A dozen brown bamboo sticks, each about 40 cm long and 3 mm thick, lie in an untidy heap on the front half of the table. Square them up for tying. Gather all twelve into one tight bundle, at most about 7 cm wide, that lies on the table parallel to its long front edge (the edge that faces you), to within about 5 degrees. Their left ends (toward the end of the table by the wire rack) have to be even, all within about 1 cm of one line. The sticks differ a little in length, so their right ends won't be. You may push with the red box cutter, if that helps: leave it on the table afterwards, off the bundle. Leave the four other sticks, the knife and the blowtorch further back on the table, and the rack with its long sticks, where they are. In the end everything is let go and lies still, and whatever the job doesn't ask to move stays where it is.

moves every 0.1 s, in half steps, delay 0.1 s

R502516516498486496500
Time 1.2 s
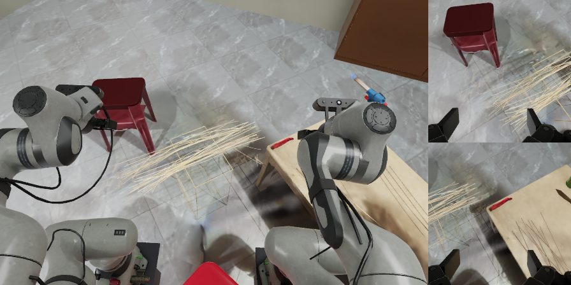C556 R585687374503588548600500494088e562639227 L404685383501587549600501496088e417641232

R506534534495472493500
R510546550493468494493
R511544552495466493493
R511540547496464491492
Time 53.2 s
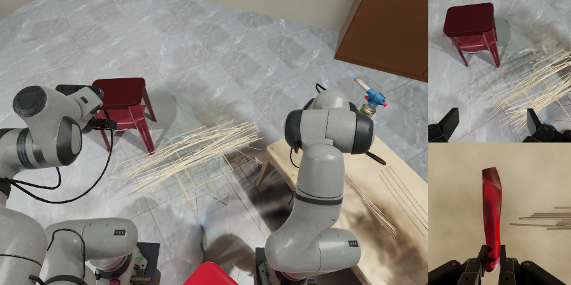C556 R629784418499600499546500411020e573642348 L404685383501587549600501496088e417641232

R518496460
R521498457
R522498458
R519498462
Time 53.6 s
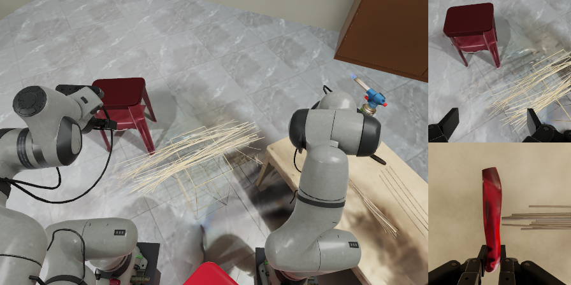C556 R634784409499600499546500411020e575639346 L404685383501587549600501496088e417641232

R515498468
R512498476
R505498487
R504498490
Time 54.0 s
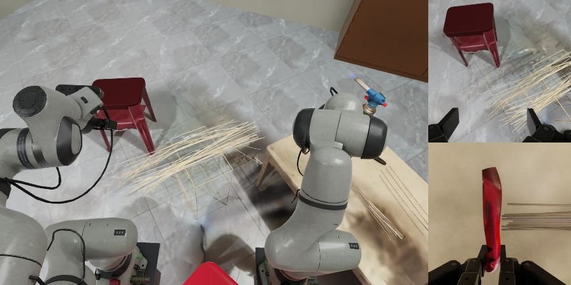C556 R636784404499600499546500411020e577638344 L404685383501587549600501496088e417641232

R504498488
R506498484
R507498486
R506498489
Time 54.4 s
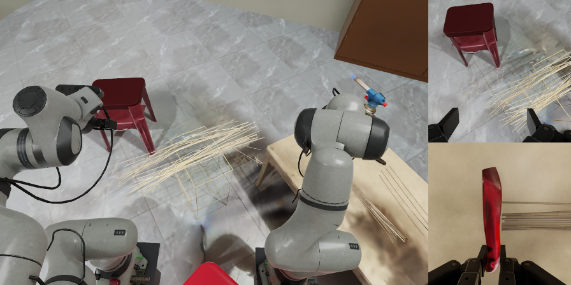C556 R637784401499600499546500411020e577637344 L404685383501587549600501496088e417641232

R506498489
R503498492
R500496496
hold
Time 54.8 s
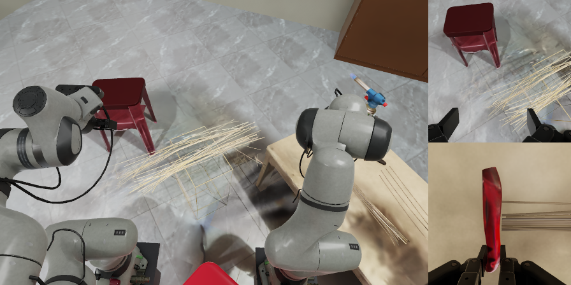C556 R639784400499600499546500411020e578637343 L404685383501587549600501496088e417641232

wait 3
R497494503
R495490509
R495478509
R496468506
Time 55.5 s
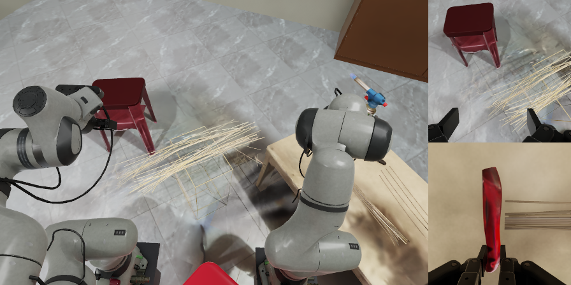C556 R638782401499600500546501411020e578635341 L404685383501587549600501496088e417641232

R509464481500484500490
R519468457499468498490
R527482439500464500490
R526490444500462500490
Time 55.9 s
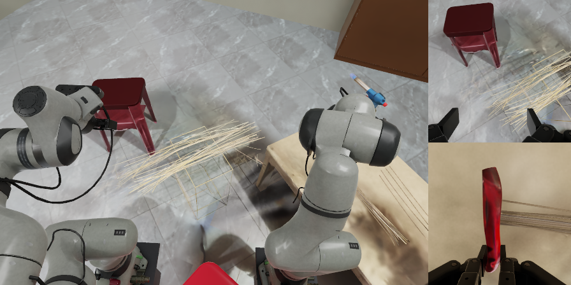C556 R640776396499600500560500420020e578631337 L404685383501587549600501496088e417641232

R524500444500462500490
R525502446499464498490
R524500444500464500490
R526500444500462500490
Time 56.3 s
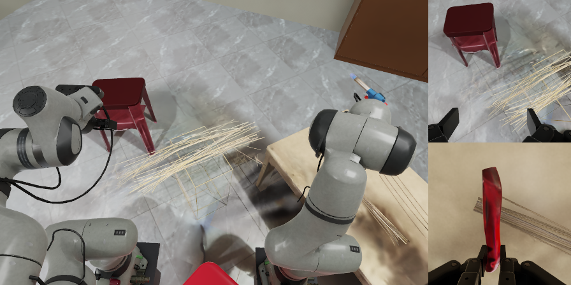C556 R646776382500600499582500443020e582628330 L404685383501587549600501496088e417641232

R526500444500462500490
R527502445500464500490
R525502446500464500490
R526500444500462500490
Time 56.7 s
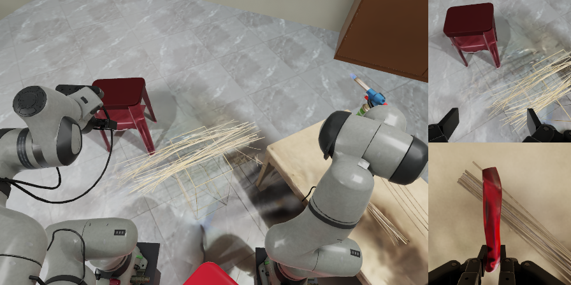C556 R652776370500600499595500469020e586626325 L404685383501587549600501496088e417641232

R524500444502462499490
R525500446502464499490
R526500444500464500490
R526500444500462500490
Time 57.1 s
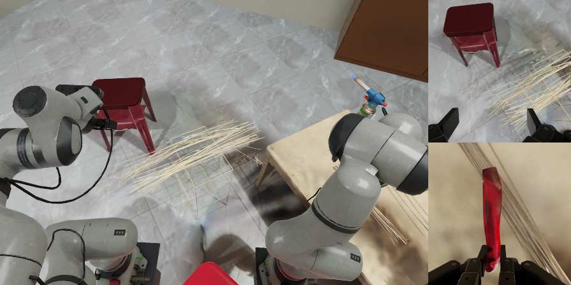C556 R658776357500600499600500497020e590624321 L404685383501587549600501496088e417641232

R525500446500462500490
R524502444500464500490
R525502446500464500490
R527502445500462500490
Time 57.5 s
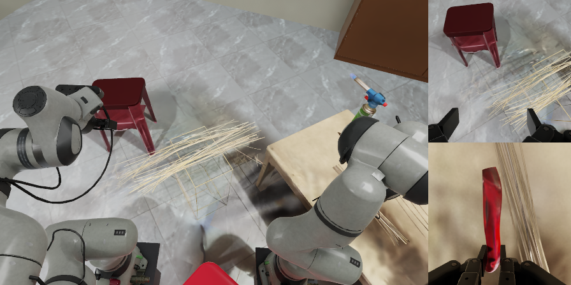C556 R662776347500600499597500522020e593624317 L404685383501587549600501496088e417641232

R524516453500464500490
R519532462500466500490
R510538483500480500490
R504534498
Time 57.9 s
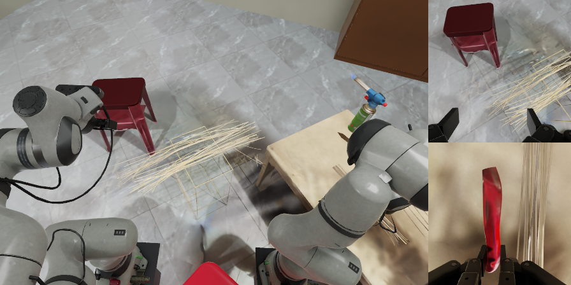C556 R667782336500600499588500547020e597625316 L404685383501587549600501496088e417641232

R501518508
R503510503
R504504498
R503504503
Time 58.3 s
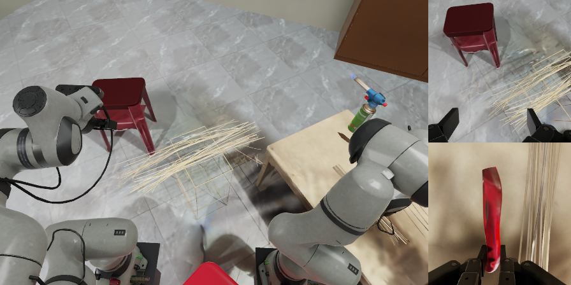C556 R667784337501600499588500547020e600627318 L404685383501587549600501496088e417641232

R506504504
R510504504
R516504508
R518506512
